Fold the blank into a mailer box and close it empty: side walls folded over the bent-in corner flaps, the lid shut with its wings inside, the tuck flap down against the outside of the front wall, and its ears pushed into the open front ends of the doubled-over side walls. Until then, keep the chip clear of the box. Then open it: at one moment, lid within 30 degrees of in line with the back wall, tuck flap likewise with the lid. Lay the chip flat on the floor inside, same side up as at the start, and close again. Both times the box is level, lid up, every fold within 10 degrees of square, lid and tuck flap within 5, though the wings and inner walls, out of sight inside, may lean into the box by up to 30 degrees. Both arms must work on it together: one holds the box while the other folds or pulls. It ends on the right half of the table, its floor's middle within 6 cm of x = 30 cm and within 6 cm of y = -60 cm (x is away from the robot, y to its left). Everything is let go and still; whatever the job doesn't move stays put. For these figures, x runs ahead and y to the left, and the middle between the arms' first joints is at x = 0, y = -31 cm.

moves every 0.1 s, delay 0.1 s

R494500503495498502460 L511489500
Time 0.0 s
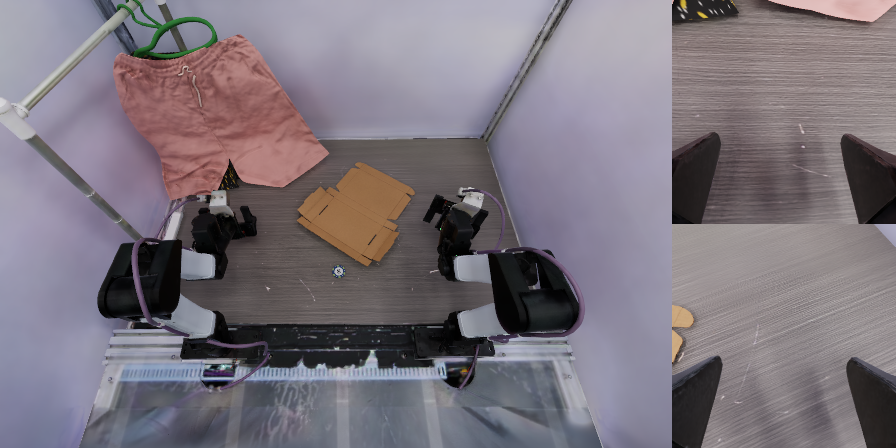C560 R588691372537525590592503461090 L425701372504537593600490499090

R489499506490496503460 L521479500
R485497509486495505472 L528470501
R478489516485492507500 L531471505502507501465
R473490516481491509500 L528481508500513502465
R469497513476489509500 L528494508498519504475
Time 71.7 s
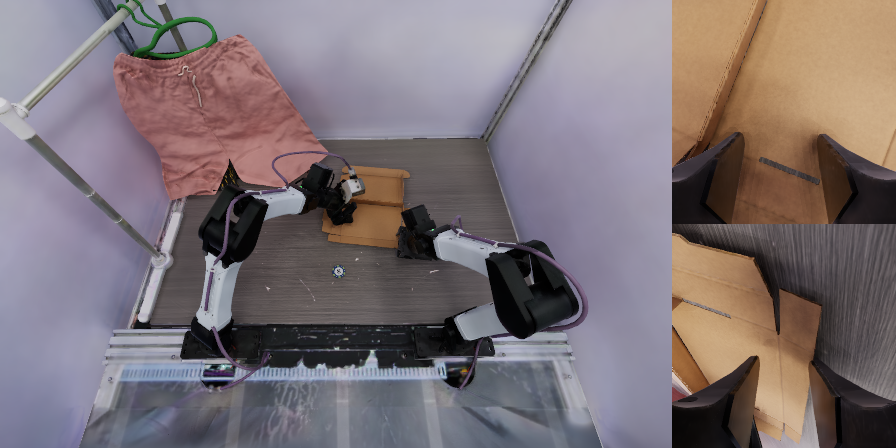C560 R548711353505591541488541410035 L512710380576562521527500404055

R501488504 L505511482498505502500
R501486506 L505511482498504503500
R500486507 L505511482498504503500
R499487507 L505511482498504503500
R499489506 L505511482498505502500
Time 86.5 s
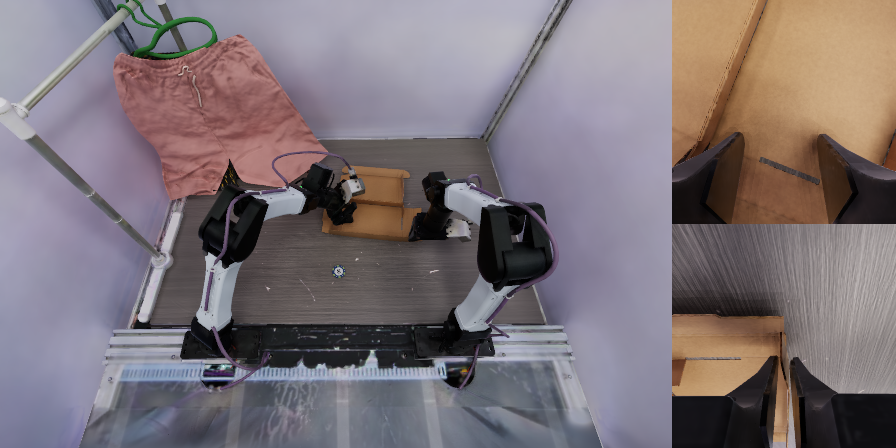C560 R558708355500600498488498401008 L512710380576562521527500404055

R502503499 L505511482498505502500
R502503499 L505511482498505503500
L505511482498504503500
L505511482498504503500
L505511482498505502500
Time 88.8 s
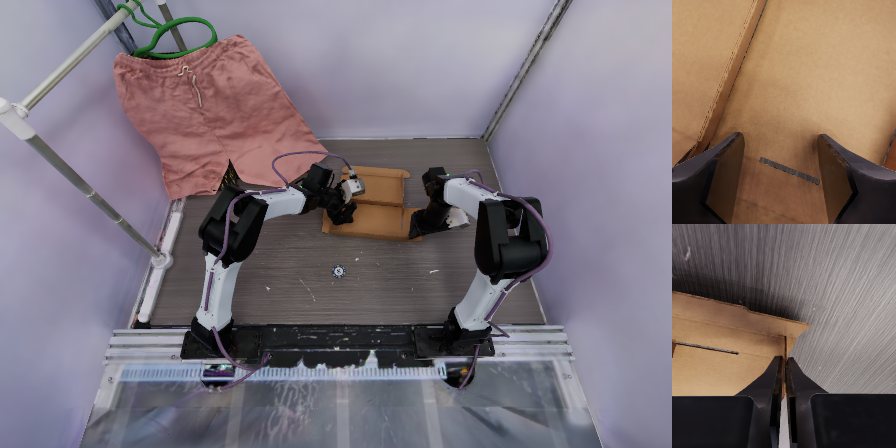C560 R559708357501600499524499403001 L512710380576562521527500404055

R497501506497474500500 L505511482498504503500
R496501506497473500500 L505511482498505503500
R496501505497473500500 L504511482498505503500
R496501505497473500500 L504511482498505503500
R495502504496472499500 L504511483498504502500
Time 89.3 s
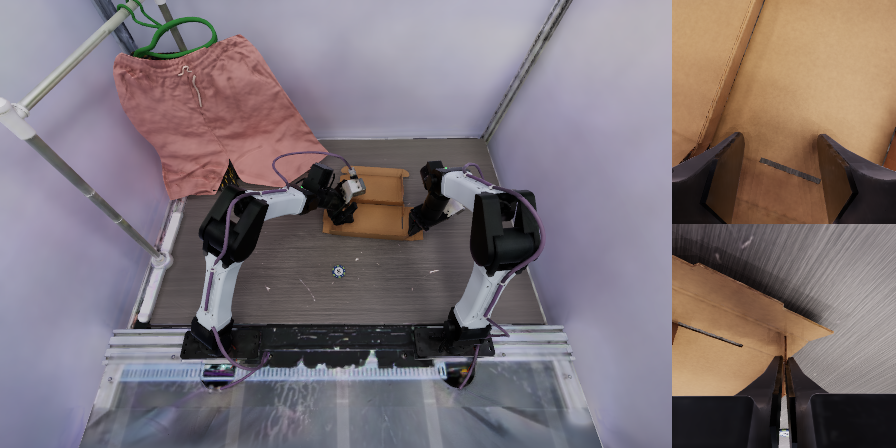C560 R559709360500600499550499414001 L512710380576561522527501404055

R493501503496472499500 L503510484498504502500
R493502503496472499500 L503510484497504502500
R492501502497472499500 L503510484497504502500
R492501502497472499500 L503510484497504503500
R492501502497472499500 L503510485497504503500
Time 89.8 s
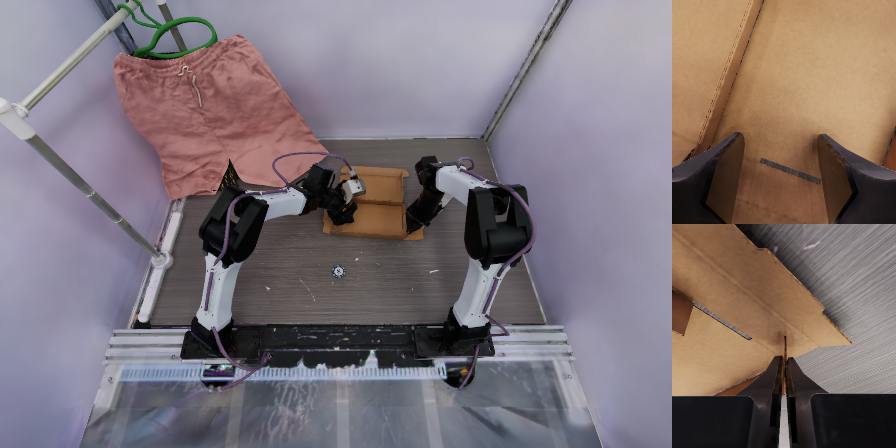C560 R558709362501600500574500433001 L512710380576561522527502404055

R492501502496472499500 L503510485497504503500
R491502501496472499500 L503510485497504503500
R491501501496472499500 L503510485497504503500
R491502501496473499500 L503510485497504503500
R491501500496472499500 L503510485497504503500
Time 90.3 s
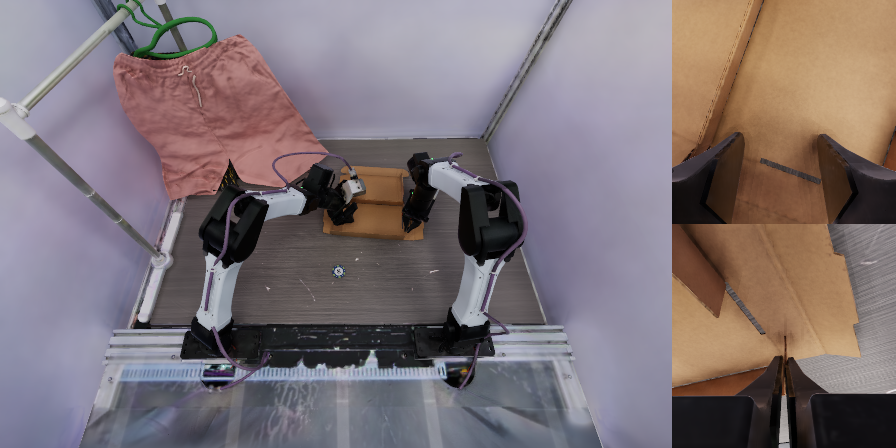C560 R556709364501600500591499458001 L512710380576561522527502404055

R491502500497473499500 L503510485497504503500
R491501500497473499500 L503510485497504503500
R490502500497475499500 L503510485497504503500
R492502500497482499500 L503510485497504503500
R493502500497490499500 L503510485497504503500
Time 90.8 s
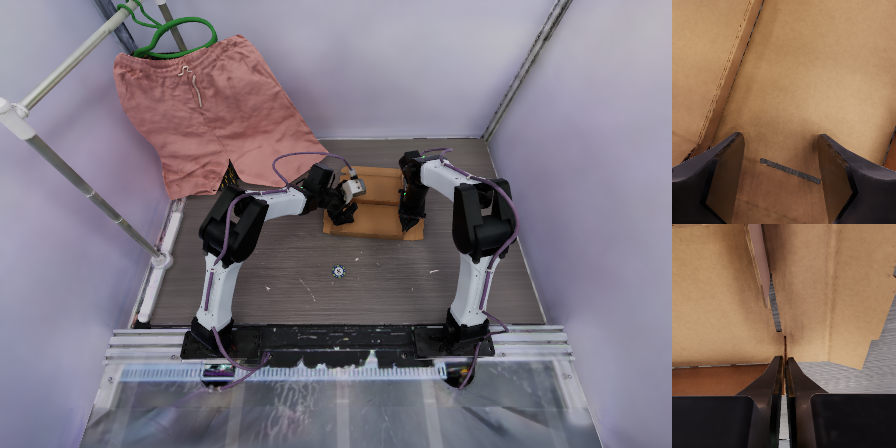C560 R554709364501600501599499485001 L512710380576561522527502404055

R495502499496495499500 L503510485497504503500
R495502499496497499500 L503510485497504503500
R495502499496497499500 L503510485497504503500
R496502499497498499500 L503510485497504503500
R496502499497498499500 L503510485497504502500
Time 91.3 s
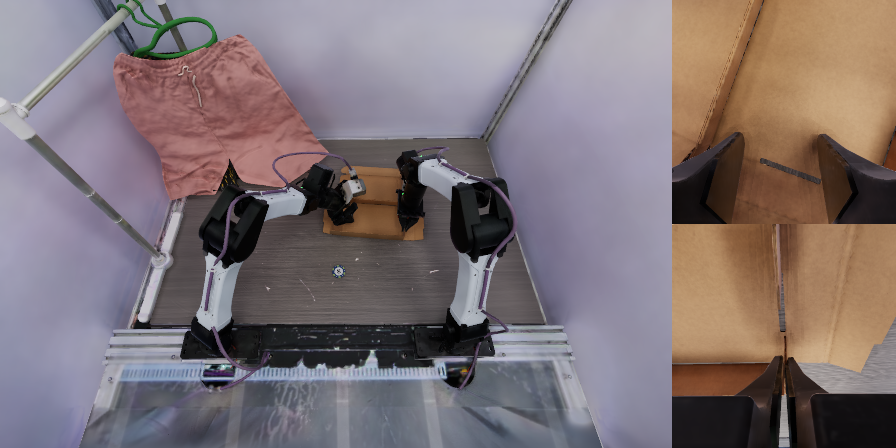C560 R554709364501600499599499489001 L512710380576561522526502404055

R496501499 L503510485497504503500
R497501499 L503510485497504503500
R497501499 L502510485497503503500
R497501499 L503510485497504503500
R497501499 L503510484497504503500
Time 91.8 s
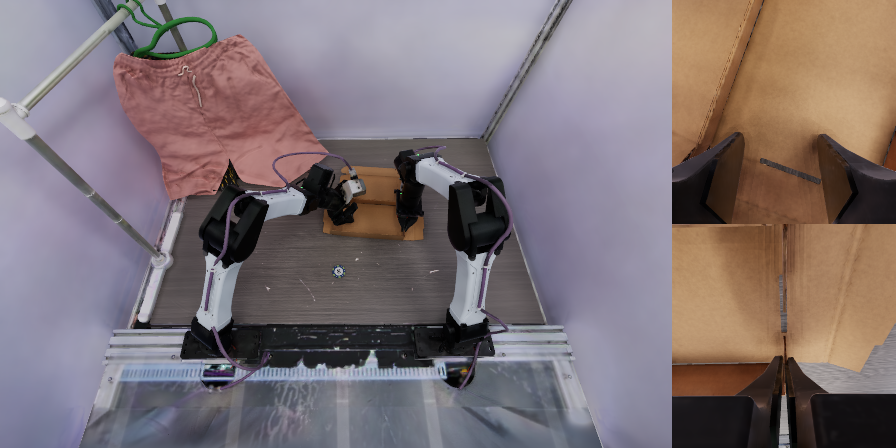C560 R553709364503600498599497490001 L512710380576561522526502404055

R498501499 L503510484497504502500
R498501499 L503510485497504502500
L503510485497504503500
L502510485497503503500
L502510485497503503500
L503510485497504503500
L503510484497504502500
L503510484497504502500
L503510485497504503500
L503510485497504503500
R499501499500501501514 L502510485497503503500
R499501499500501501512 L502510485497504503500
R499501499500500501510 L503510485497504503500
R503500500 L503510484497504502500
R505500501 L503510485497504503500
R505500501 L503510485497504503500
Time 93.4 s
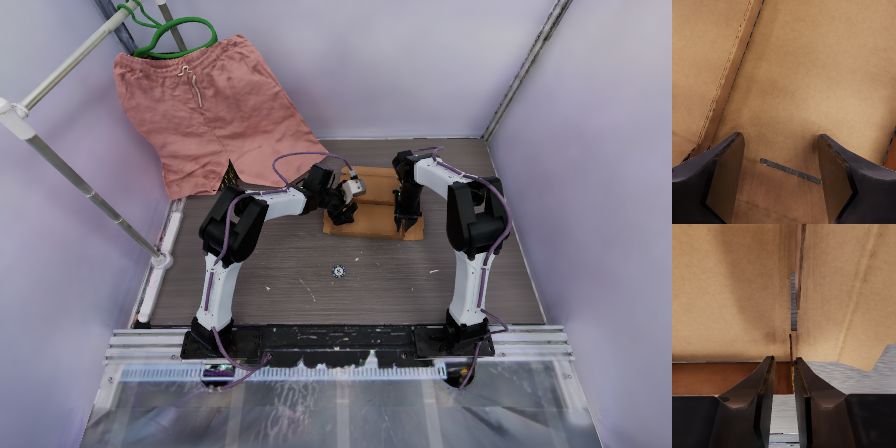C560 R552709364501600497599498490012 L512710380576561522526502404055

R505500501 L502510485497503503500
R504500501 L502510485497504503500
R503500501 L503510485497504503500
R503500501 L503510484497504502500
R502499502 L503510485497504503500
R502499502 L502510485497504503500
R501499502 L502510485497504503500
R501499502 L503510485497504503500
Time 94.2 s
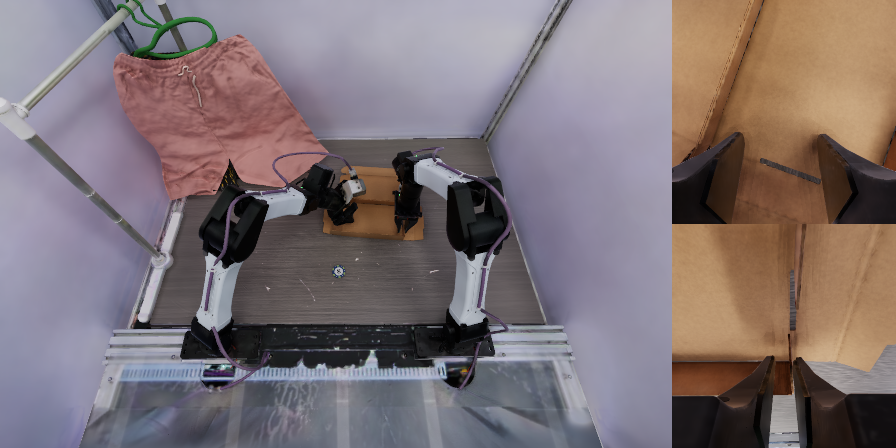C560 R552709363502600497600498491012 L512710380576561522526502404055

R501499501 L503510485497504503500
L502510485497503503500
L502510485497503503500
L503510485497504503500
L503510484497504502500
R501491498499500499500 L503510484497504502500
R502483496 L503510484497504503500
R501477500500500500500 L503510485497504503500
R499470506503500501500 L503510485497504503500
R501470515510500507537 L503510485497504503500
R503472523517500512537 L503510485497504503500
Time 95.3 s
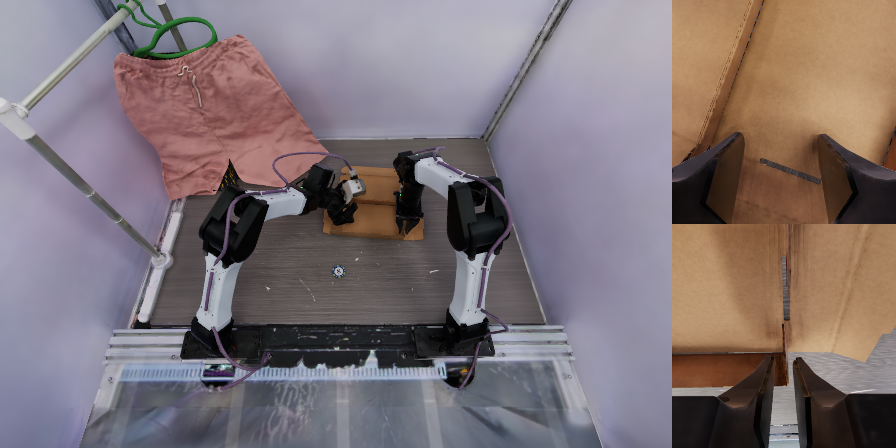C560 R553707363502600495600498490022 L512710380576561522526502404055

R507475522519501515527 L503510485497504503500
R507481519519501516500 L503510485497504503500
R505486518518501517500 L503510485497504503500
R503488518519500517500 L503510485497504503500
R502487519519500517500 L503510485497504503500
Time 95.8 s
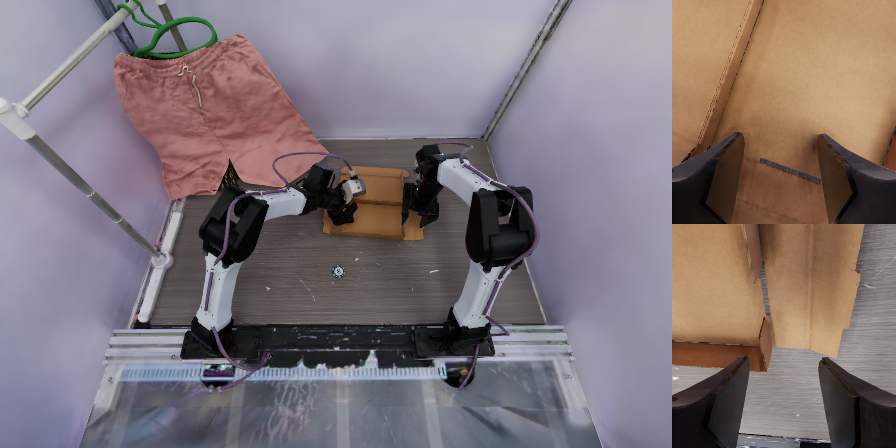C560 R559702366488598512598514486049 L512710380576561522526502404055

R503485520521499517500 L503510485497504503500
R502482523522499518500 L503510485497504503500
R503482523523499518500 L503510484497504503500
R505487523522499519500 L503510484497504502500
R507491523522500519500 L503510484497504502500
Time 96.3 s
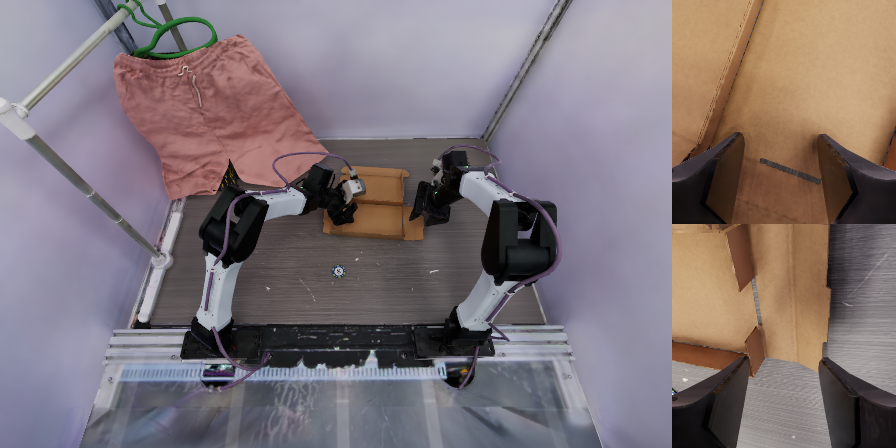C560 R565701369473591530593533485049 L512710380576561522526502404055

R509496521521500518500 L503510484497504503500
R508497519519501516500 L502510485497503503500
R505493519518500513500 L502510485497503503500
R498492518515498509500 L502510485497504503500
R494493516512497506500 L503510484497504502500
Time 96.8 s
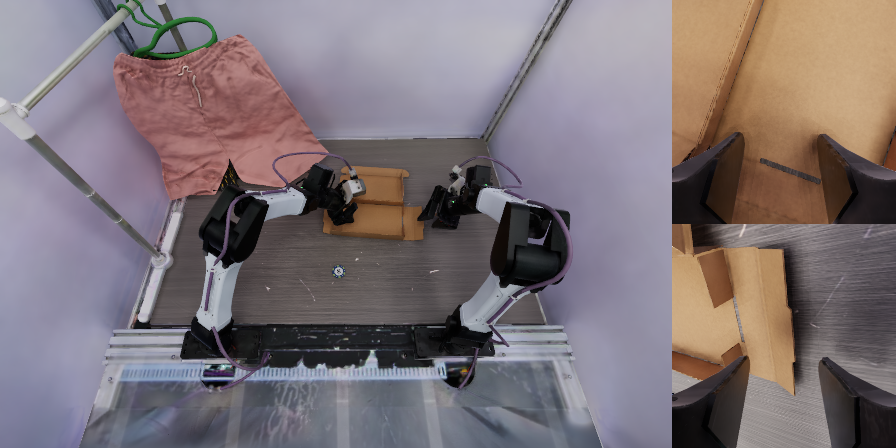C560 R571705370463582543586548484049 L512710380576561522526502404055

R491496512509497504500 L503510484497504502500
R491499509506497503500 L503510485497504503500
R491501507505497503500 L502510485497503503500
R492502507504498503500 L502510485497503503500
R492502505503498503500 L503510485497504503500
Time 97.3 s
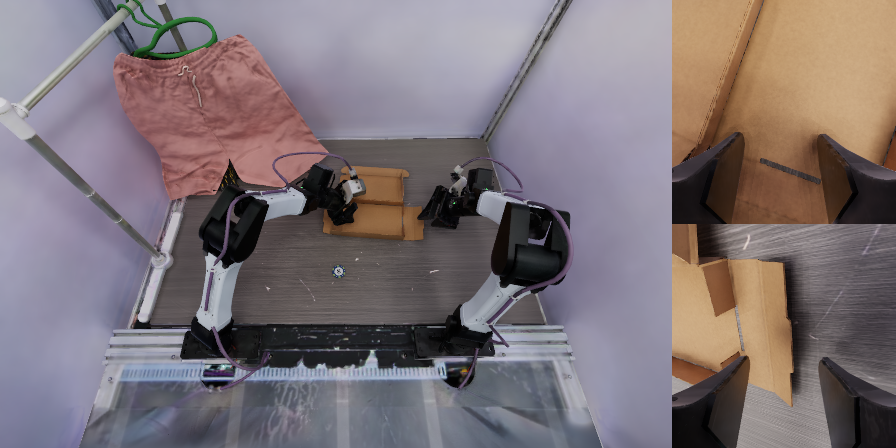C560 R571706371462580546586549486049 L512710380576561522526502404055

R492501504502498503500 L503510484497504502500
R492500504501498503500 L503510484497504502500
R492500505502498503500 L503510484497504503500
R492500505502498503500 L502510485497503503500
R492500505502498503500 L502510485497503503500
R492500505502498503500 L503510485497504503500
R492500504501498503500 L503510484497504502500
R493500503501498503500 L503510484497504502500
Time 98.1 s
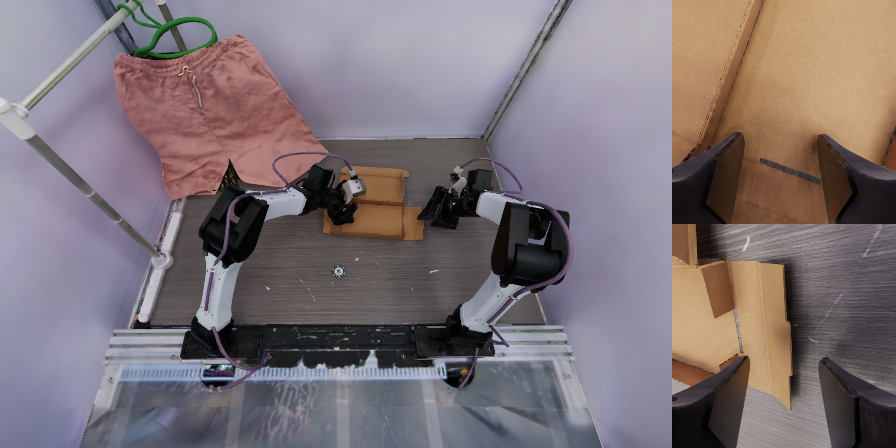C560 R570707372461580547586549487049 L512710380576561522526502404055

R495499502501498502500 L503510484497504503500
R497498502 L502510485497504503500
R499498502 L502510485497503503500
R500498502 L503510485497504503500
L503510484497504503500
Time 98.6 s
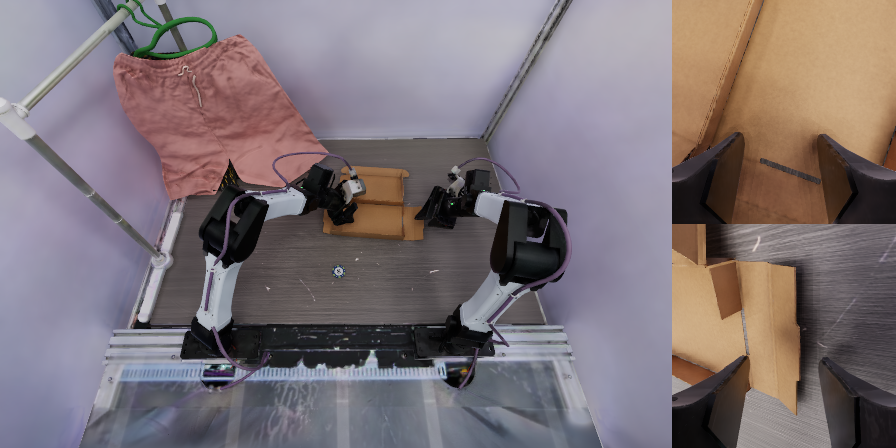C560 R569707372459578547585551489049 L512710380576561522526502404055

L503510484497504502500
L503510484497504502500
L503510485497504503500
L502510485497503503500
L502510485497503503500
L502510485497504503500
L503510484497504502500
L503510484497504502500
L503510485497504503500
L502511485497503503500
L502510485497503503500
L502510485497504503500
L503510484497504502500
L503510484497504502500
R497503500 L503510484497504503500
R494506502500502500500 L502510485497503503500
R489506502 L502510485497503503500
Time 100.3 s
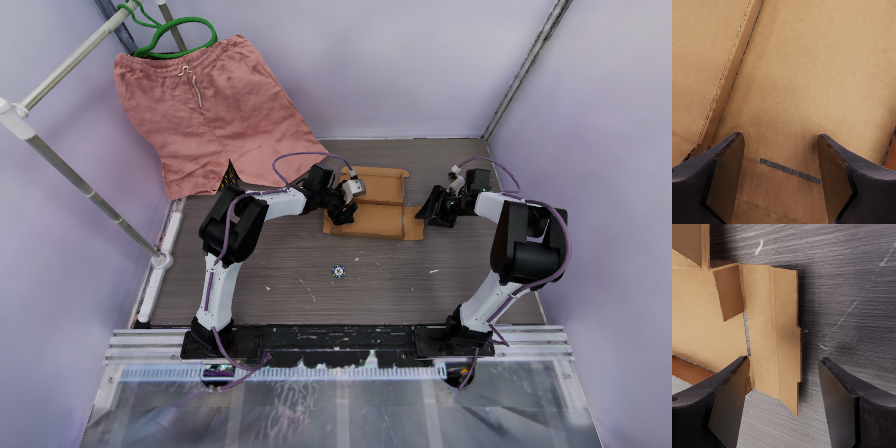C560 R568707373459578547585552489049 L512710380576561522526502404055

R485506502500501500500 L503510485497504503500
R490506500 L503510484497504502500
R495507497 L503510484497504502500
R499504496499502498500 L503510484497504503500
R499501496 L502510485497503503500
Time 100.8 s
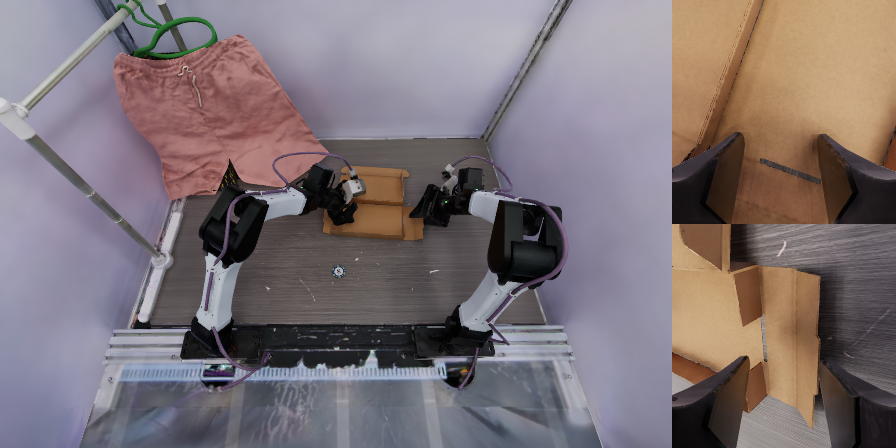C560 R564706374457578547584553489049 L512710380576561522526502404055

R498497495 L502510485497503503500
R497493496498501498500 L503510485497504503500
R493487496 L503510484497504502500
R490480499 L503510484497504502500
R488476502502502498500 L503510484497504502500
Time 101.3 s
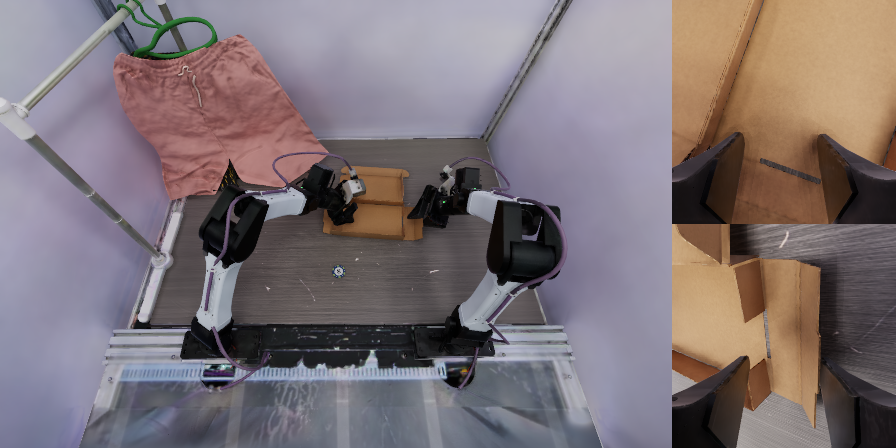C560 R562706372457580543584552487049 L512710380576561522526502404055

R488473504503503498500 L502510485497504503500
R486473505503503498500 L502510485497503503500
R483474506503503498500 L502510485497503503500
R483479506503503498500 L502510485497503503500
R486483505503503498500 L503510484497504503500
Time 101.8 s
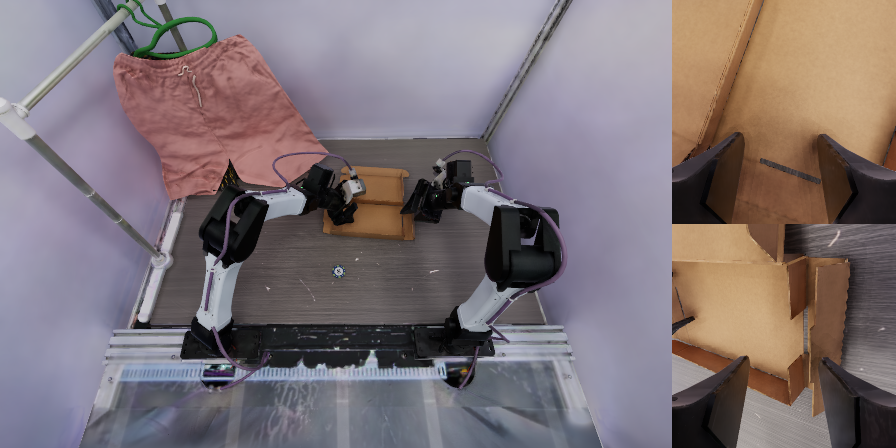C560 R554700374457579544584552488049 L512710380576561522526502404055

R492486504503503498500 L503510484497504502500
R496487505504503498500 L503510484497504502500
R496487505504502498500 L503510484497504502500
R495487505504502498500 L502510485497504503500
R493487505505501498500 L502510485497503503500
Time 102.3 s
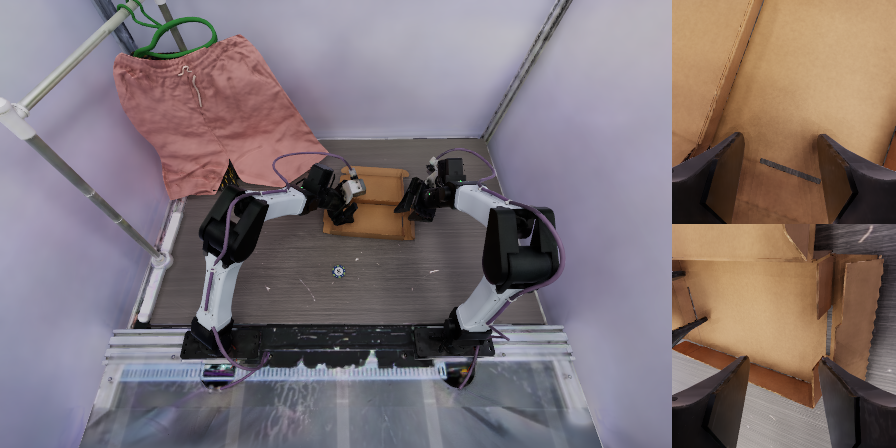C560 R550699373458580543584552487049 L512710380576561522526502404055

R495488505505501498500 L502510485497503503500
R499488505505501498500 L503510485497504503500
R501488505505501498500 L503510484497504503500
R503488505505501498500 L503510484497504502500
R503488505505501498500 L503510485497504502500
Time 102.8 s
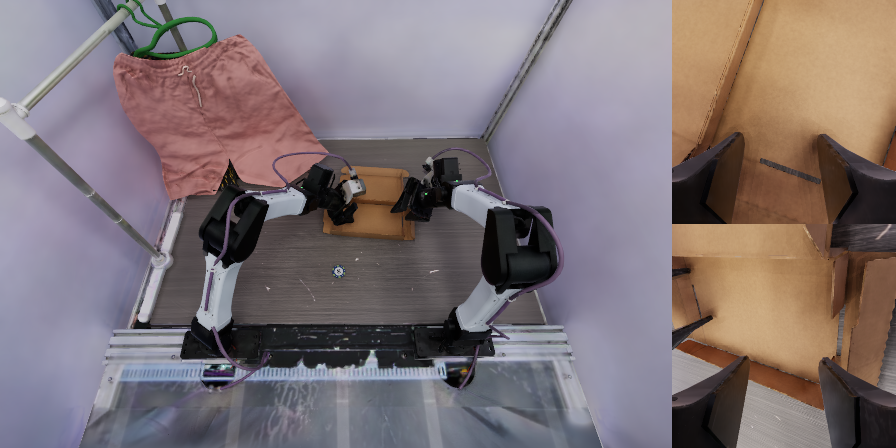C560 R549699373458580543585552487049 L512710380576561522526502404055

R503488505505501498500 L503510485497504503500
R502489505505501499500 L502510485497503503500
R501492504504501499500 L502510485497503503500
R501497503 L502510485497504503500
R500500502 L503510484497504502500
R500502502 L503510484497504502500
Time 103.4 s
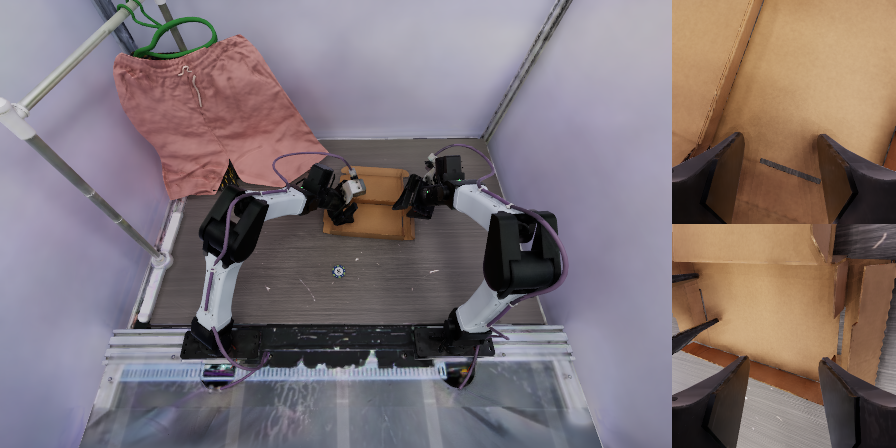C560 R549696374459579546585551488049 L512710380576561522526502404055

R499501501 L503510485497504503500
L502510485497503503500
R499502500 L502510485497503503500
R499502499 L503510485497504503500
R500503499 L503510484497504502500
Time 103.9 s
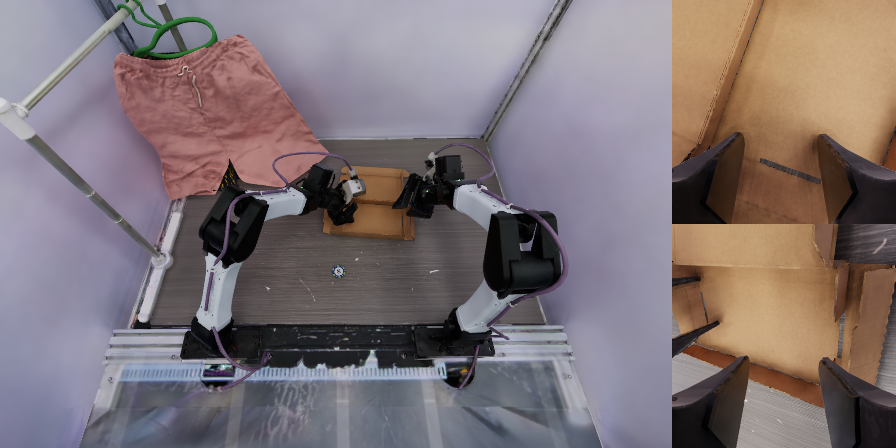C560 R549695375459578547585551489049 L512710380576561522526502404055

R500503498 L503510484497504502500
R500503498 L503510485497504503500
R500503498 L502510485497503503500
R500503498 L502510485497503503500
R500503498 L503510485497504503500
R500503498 L503510484497504502500
R500503498 L503510484497504502500
R500503498 L503510484497504503500
R500503498 L502510485497504503500
R500503498 L502510485497503503500
R500502498 L503510485497504503500
R500502498 L503510485497504503500
R506505496496500492490 L503510484497504502500
R512507493493500484490 L503510485497504502500
R516507492492500478493 L502510485497504503500
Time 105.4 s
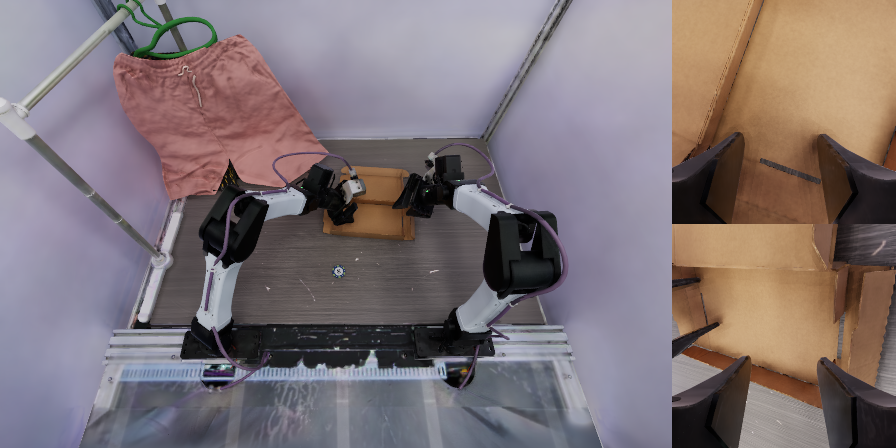C560 R550697374463580546587548488040 L512710380576561522526502404055

R518503495492499475500 L502511485497503503500
R520500498493499474500 L502511485497503503500
R521500498493499474500 L502510485497503503500
R521500497493499474500 L503510484497504503500
R521500496493499474500 L503510484497504502500
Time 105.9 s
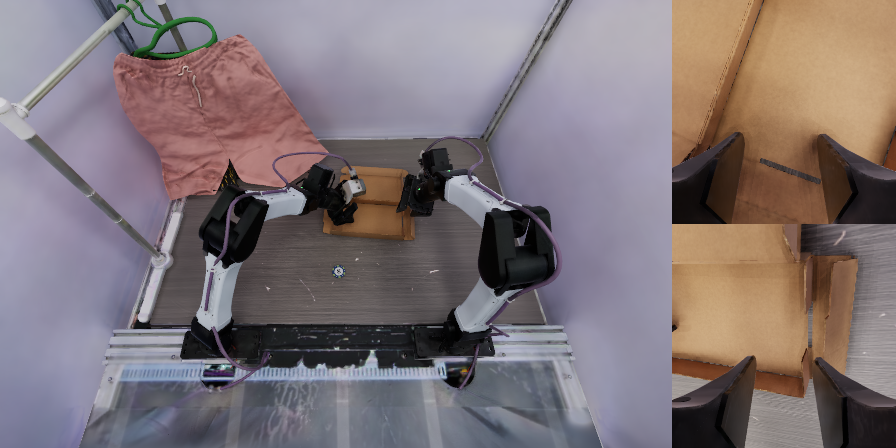C560 R553697374484590540596523487040 L512710380576561522526502404055

R521499497493499474500 L503510484497504502500
R520498498494499474500 L503510485497504502500
R518499499494500475500 L502510485497503503500
R517501499495500477500 L502510485497503503500
R516502498495501478500 L502510485497503503500
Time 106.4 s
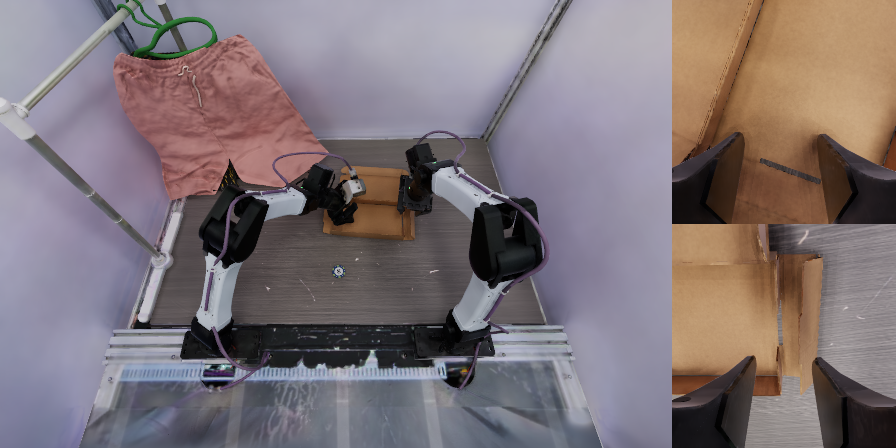C560 R556698374507594535599497488040 L512710380576561522526502404055

R517502498495501478500 L503510485497504502500
R514501499495501479500 L503510484497504502500
R512501501495500480500 L503510484497504502500
R510499501496500485500 L502510485497503503500
R508497501498501490500 L502510485497503503500
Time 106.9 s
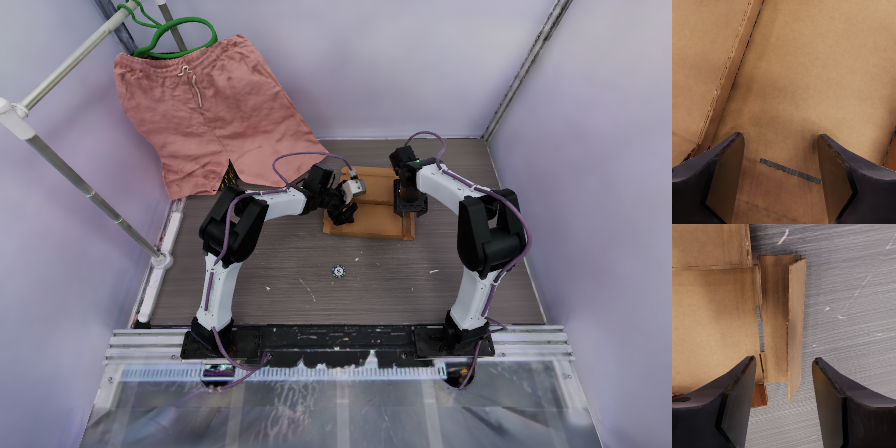C560 R558701373524592530597478491040 L512710380576561522526502404055

R509494500499501494500 L502510485497503503500
R508493501500501495500 L503510484497504502500
R507493501500501495500 L503510484497504502500
R507493501500501495500 L503510484497504502500
R507493501500501496500 L502510485497503503500
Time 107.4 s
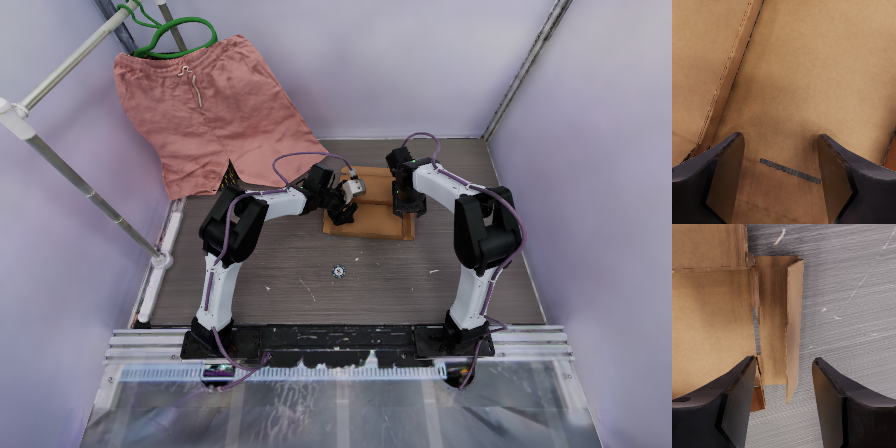C560 R558701373526592530597476491040 L512710380576561522526502404055

R506493501499501496500 L502510485497503503500
R505493501499501496500 L502510485497503503500
R504495501 L503510484497504502500
R503500499 L503510484497504502500
R502503497 L503510484497504502500
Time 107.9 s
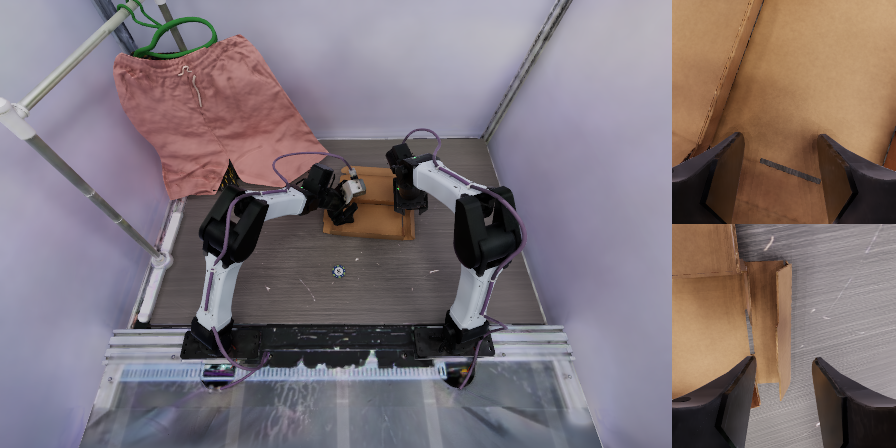C560 R560699374529591530596472490040 L512710380576561522526502404055

R501503498 L502510485497504503500
L502510485497503503500
L502510485497503503500
L502510485497503503500
R500504502502500501500 L503510485497504502500
R502509504 L503510484497504502500
R503513504 L503510484497504502500
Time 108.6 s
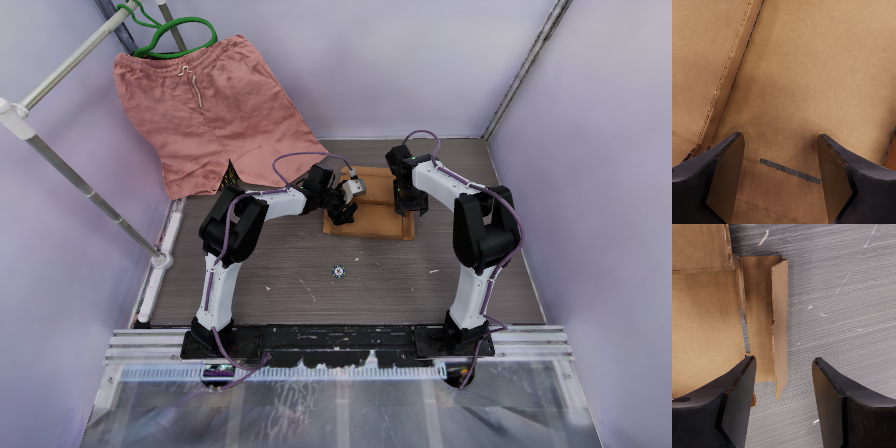C560 R560700374530591529595472491040 L512710380576561522526502404055

R505516502 L502510485497503503500
R506518500 L502510485497503503500
R507518498 L502510485497503503500
R507517499 L503510484497504502500
R508516498 L503510484497504502500
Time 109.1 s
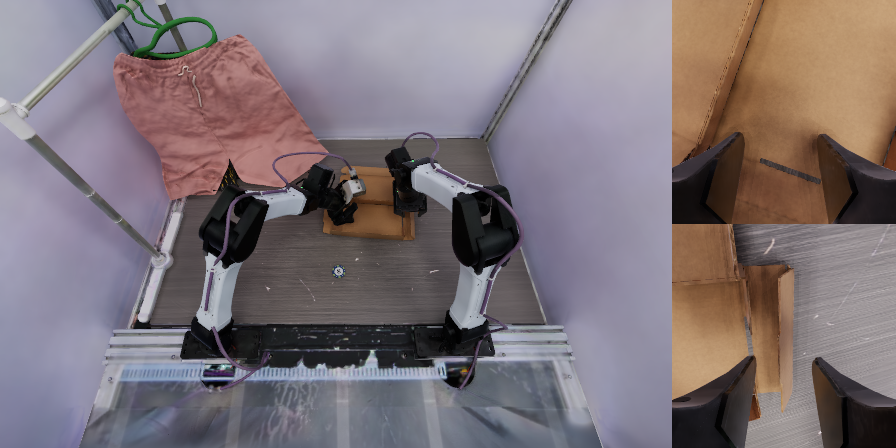C560 R560703374529591530596472490040 L512710380576561522526502404055

R509515498 L503510484497504502500
R508513497 L502510485497503503500
R507511497498500500500 L502510485497503503500
R506509497498500500469 L502510485497503503500
R506508497499500500469 L503510485497504502500
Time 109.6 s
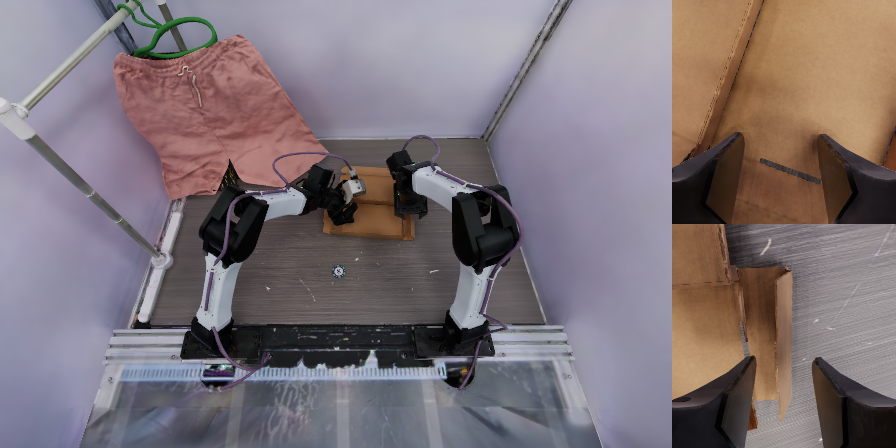C560 R561705374530591530595472490031 L512710380576561522526502404055

R505507498499500501478 L503510484497504502500
R505506498 L503510484497504502500
R505505498 L502510485497503503500
R502504498 L502510485497503503500
R499502499 L502511485497503503500
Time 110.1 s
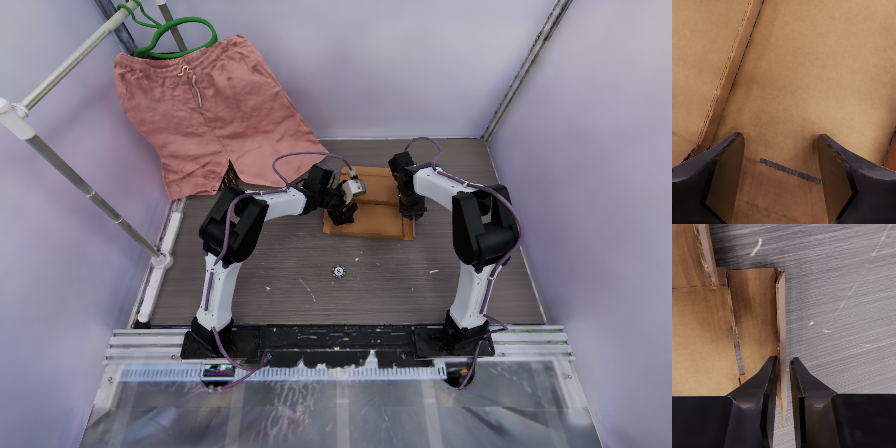C560 R563707373530591529595471489008 L512710380576561522526502404055

R497500500 L503510485497504502500
R497500500 L503510484497504502500
R498500500500499501492 L503510484497504502500
R499499500500499500492 L502510485497503503500
L502511485497503503500
